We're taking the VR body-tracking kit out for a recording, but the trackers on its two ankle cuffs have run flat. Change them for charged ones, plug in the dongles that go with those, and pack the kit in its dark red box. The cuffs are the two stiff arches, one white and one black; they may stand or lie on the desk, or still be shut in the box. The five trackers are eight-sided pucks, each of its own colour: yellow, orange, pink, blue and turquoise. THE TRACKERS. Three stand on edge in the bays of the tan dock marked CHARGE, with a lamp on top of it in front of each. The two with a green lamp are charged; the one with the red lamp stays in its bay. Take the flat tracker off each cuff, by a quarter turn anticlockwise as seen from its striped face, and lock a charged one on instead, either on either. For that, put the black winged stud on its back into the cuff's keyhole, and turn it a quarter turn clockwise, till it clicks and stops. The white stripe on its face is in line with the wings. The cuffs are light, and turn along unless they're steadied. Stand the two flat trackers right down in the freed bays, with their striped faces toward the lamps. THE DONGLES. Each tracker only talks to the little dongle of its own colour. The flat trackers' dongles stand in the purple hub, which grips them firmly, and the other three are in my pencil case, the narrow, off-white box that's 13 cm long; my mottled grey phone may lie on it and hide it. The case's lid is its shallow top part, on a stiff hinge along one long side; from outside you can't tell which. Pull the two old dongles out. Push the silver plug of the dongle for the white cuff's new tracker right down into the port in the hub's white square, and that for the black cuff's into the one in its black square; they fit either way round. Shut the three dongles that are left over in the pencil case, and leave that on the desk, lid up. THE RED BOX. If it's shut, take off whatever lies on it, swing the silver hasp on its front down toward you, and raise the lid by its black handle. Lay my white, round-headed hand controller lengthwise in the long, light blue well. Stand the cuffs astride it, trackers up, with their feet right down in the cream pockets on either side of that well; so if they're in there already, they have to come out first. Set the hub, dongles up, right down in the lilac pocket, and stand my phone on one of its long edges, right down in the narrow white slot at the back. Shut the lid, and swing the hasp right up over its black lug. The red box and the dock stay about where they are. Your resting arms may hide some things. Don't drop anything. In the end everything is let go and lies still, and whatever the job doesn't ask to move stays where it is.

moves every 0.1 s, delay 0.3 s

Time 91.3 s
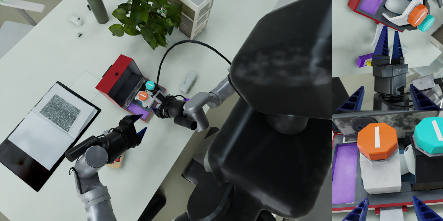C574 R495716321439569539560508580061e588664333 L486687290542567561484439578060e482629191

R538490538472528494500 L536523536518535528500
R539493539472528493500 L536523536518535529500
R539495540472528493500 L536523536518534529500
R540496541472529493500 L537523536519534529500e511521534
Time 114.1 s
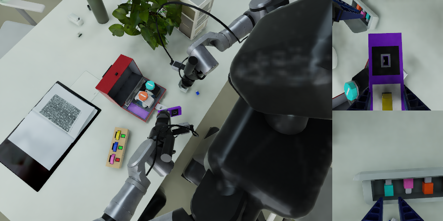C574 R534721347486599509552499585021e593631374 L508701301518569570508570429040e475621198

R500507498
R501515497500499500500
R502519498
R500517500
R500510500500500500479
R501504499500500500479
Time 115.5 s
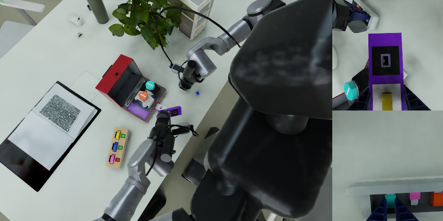C574 R533728347485598509551500586012e593634372 L508701301518569570508570429040e475621198

R501493500
R501485499
R498475497499501499490
R495470494497502499490
R490456485493506498490
R488445476489510496490
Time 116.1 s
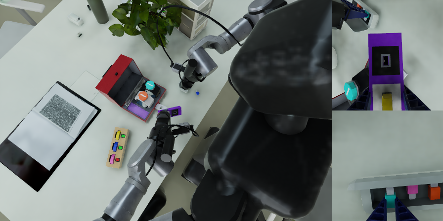C574 R534724346486599508552500585012e593632373 L508701301518569570508570429040e475621198

R482442469486512495490
R482445464484514494490
R479452457481516493490e475500495
R479458452478518491490e476505492
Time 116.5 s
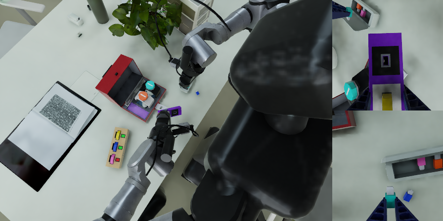C574 R532706337494600496562507578012e588628375 L508701301518569570508570429040e475621198

R478474446475521490490
R476488444474522489490
R483510453479517491490
R487525466485513493490
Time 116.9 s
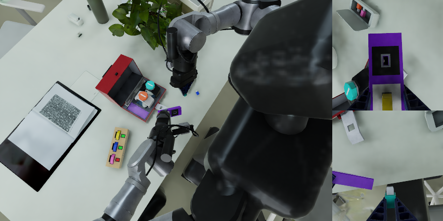C574 R526688317502594466581518555012e578628373 L508701301518569570508570429040e475621198

R495527479493506496490
R498522489
R499510495
R500503498
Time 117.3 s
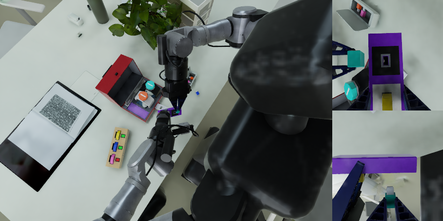C574 R519692299503582442593519531012e575638366 L508701301518569570508570429040e475621198

hold
hold
R499502501499500500490
R498504503498501500490
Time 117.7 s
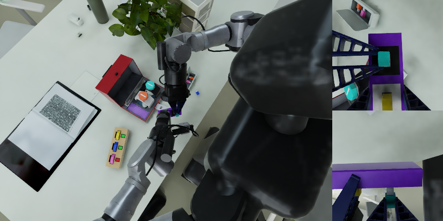C574 R519696297503581442594518530012e575640364 L508701301518569570508570429040e475621198

R498504503
R498503503
R498503503
R498503503
R498502502
